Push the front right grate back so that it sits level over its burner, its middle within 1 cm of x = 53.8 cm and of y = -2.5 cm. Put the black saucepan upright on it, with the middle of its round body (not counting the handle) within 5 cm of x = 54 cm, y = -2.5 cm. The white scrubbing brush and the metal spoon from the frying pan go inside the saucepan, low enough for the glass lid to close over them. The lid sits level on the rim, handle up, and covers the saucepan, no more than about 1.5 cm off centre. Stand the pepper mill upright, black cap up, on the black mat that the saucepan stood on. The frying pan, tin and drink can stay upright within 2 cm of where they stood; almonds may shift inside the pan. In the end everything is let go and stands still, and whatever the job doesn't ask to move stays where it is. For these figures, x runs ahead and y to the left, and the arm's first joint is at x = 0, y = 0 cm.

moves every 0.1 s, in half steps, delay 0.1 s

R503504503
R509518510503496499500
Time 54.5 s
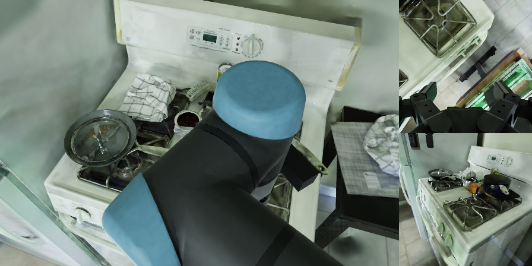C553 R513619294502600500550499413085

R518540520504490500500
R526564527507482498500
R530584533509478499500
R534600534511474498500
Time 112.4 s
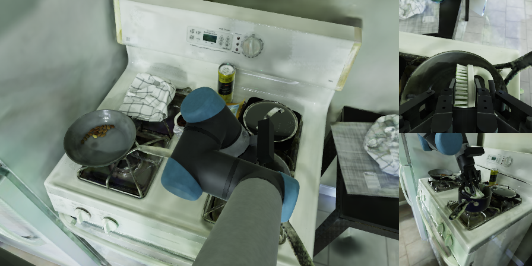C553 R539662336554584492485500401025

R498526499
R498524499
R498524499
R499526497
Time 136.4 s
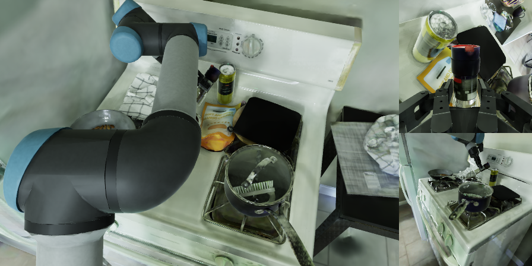C553 R504655412570569481532446422037

R494482493504518484490
R495486496503514486490
R495486496503514486490
R495484496503516486490
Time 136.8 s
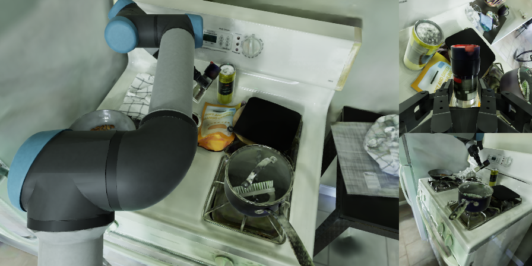C553 R503651411573564476522445419037

R495486496505516487490
R496500499502506494490
R496508500
R496504500
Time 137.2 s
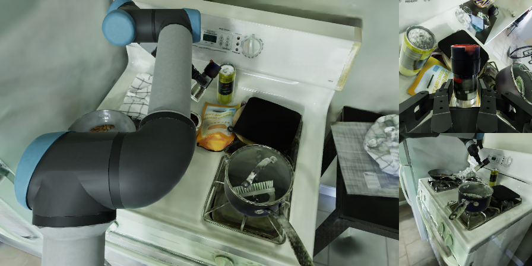C553 R503649411575560472513446417037

R496500500
hold
hold
hold
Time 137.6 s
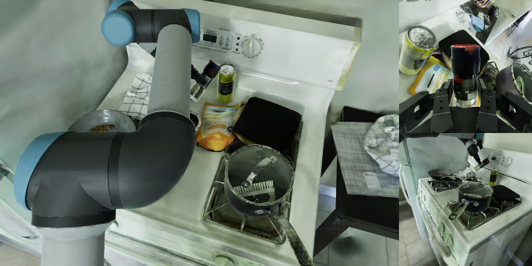C553 R503649411575561472513446417037

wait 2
R511504500501502496490
R537508499507506488490
R574514496516512474490
R609518490525518462490
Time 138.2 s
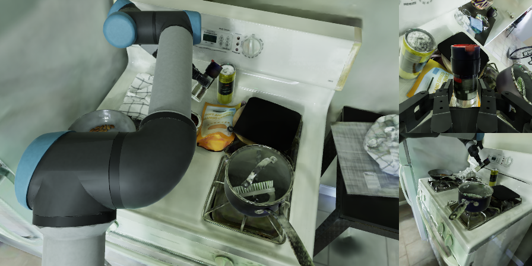C553 R506650411577558473509448415037

R633514482531520452490
R643510473535518447490
R644506465538516444490
R633502459540512445490
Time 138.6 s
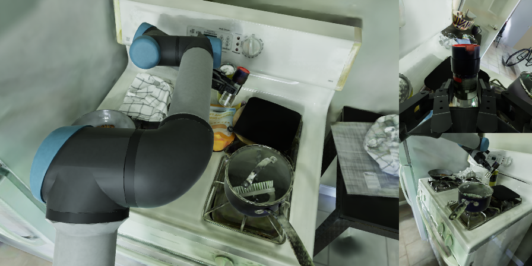C553 R528654407588539473486465407037

R620498456539508448490
R598494456533504457490
R574492462527502468490
R546490475517502479490
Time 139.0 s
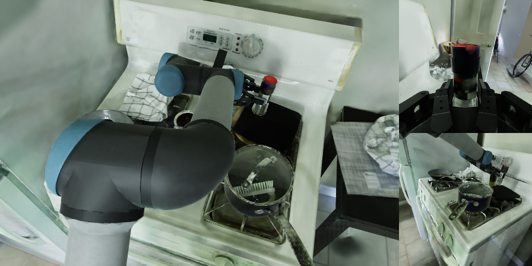C553 R550655399596515475475495403037

R522492487508500490490
R508492497
R503494499
R503492499
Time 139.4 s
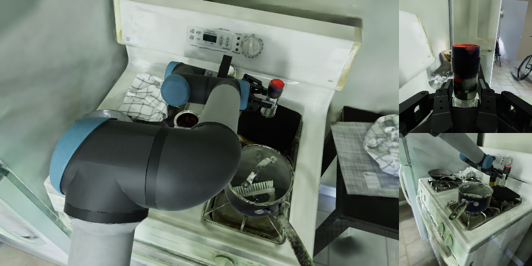C553 R552655398596511476476499403037

R503494499
R503494499
R503494499
R503496499
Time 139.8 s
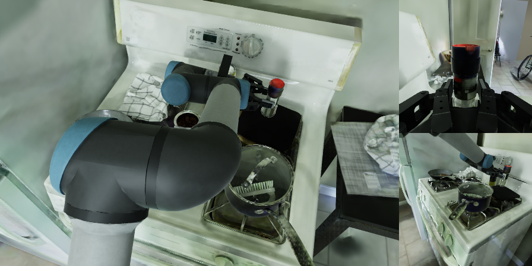C553 R552654398596511476475499403037

hold
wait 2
R500512500
R500524500
R500524500
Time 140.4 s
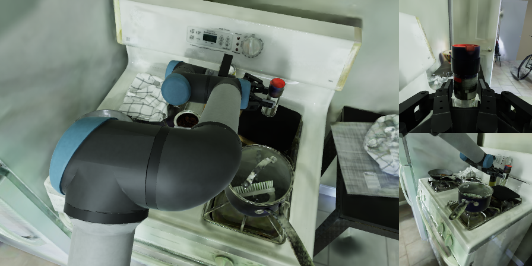C553 R552655398596511475475500403037

R500530500
R500536500
R501534498
R499536497
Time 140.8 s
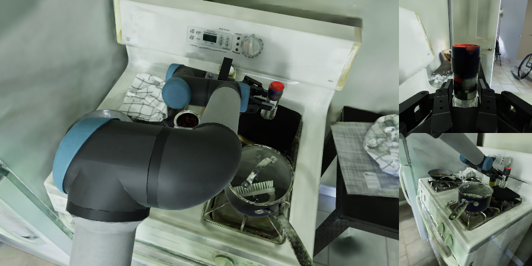C553 R552657398596512476475500403037

R499540497
R500536500
R500524500
R500514500
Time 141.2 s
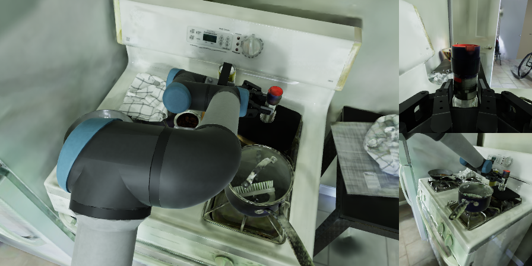C553 R552661398596512475475500403037

R498514499
R498514499
R500510500
R500506500
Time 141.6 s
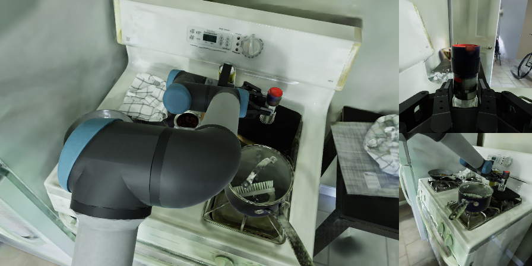C553 R552663398596511475475500403037

R500504500500500500523
R500502500500500500523
R500500500500500500523
R500500500500500500519
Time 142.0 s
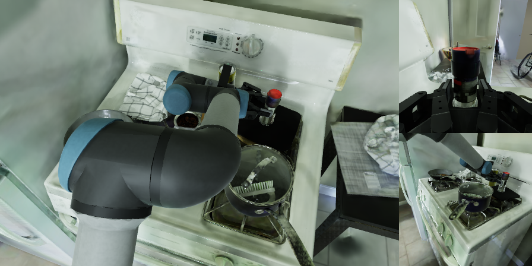C553 R552663398596512475475499403048

R488496504500500500505
R478490507
R481490506
R481490506
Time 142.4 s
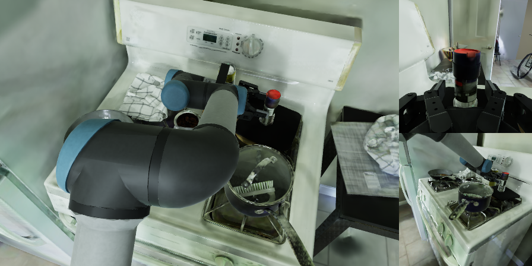C553 R550662398596511475475499403060

R478488507
R471480508
R474478507
R476474506501500498509
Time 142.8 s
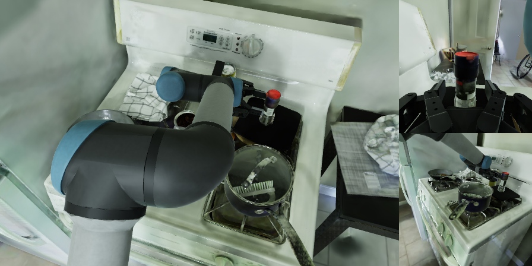C553 R547660399596511475475499403060

R478470507503500499509
R487478506502500501509
R487480506502500501506
R485472505500500500506
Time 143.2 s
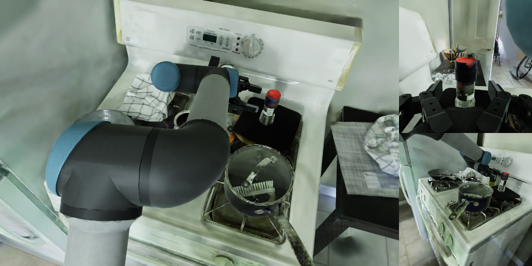C553 R543657400596511475475499403069

R485472505503500499506
R485476505502500501506
R485472505502500501505
R488474504502500501505
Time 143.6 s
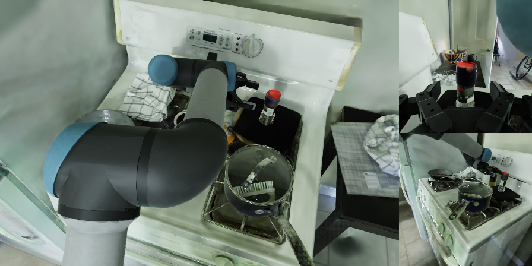C553 R541653401596511475475499403079

R488472504503500499506
R485468505503500499505
R485470505503500499505
R492484503
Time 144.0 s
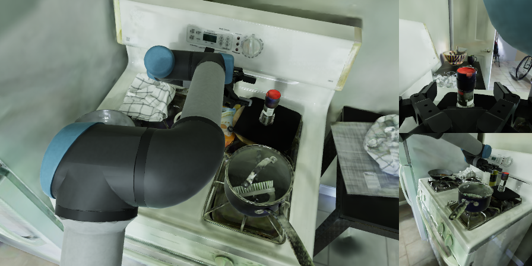C553 R539650401596511475475499403085

R497496501
R497496501
R497496501
R497496501
